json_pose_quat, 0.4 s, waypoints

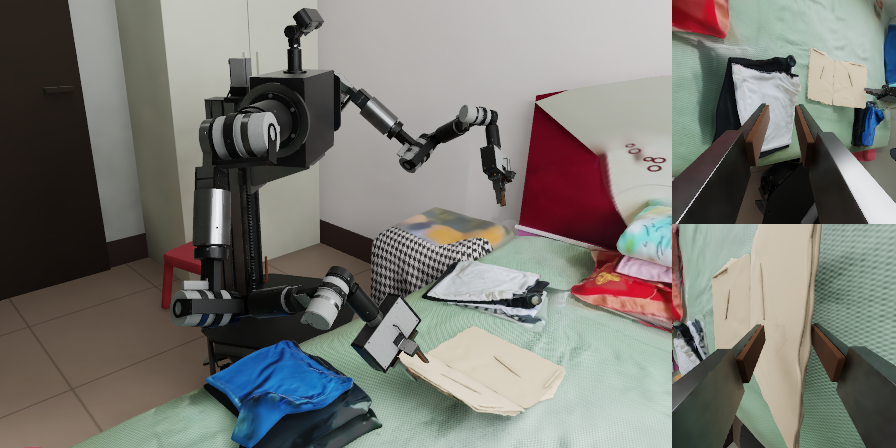R 532 -592 101, 54 26 -80, -43 -73 -53, 40. L 715 80 292, 17 -59 -79, -43 -76 48, 22. Base. Camera 598 -1599 798, -23 91 -34, 97 24 0
{"right": {"position": [0.532, -0.592, 0.101], "rotation": [0.221, -0.901, 0.294, -0.229], "gripper": 0.040}, "left": {"position": [0.715, 0.080, 0.292], "rotation": [0.289, 0.927, -0.185, 0.150], "gripper": 0.022}, "base": [0.000, 0.000, 0.000]}

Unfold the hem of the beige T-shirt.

{"right": {"position": [0.566, -0.626, 0.106], "rotation": [0.133, -0.977, 0.091, -0.139], "gripper": 0.041}, "left": {"position": [0.716, 0.080, 0.292], "rotation": [0.289, 0.927, -0.186, 0.149]}}
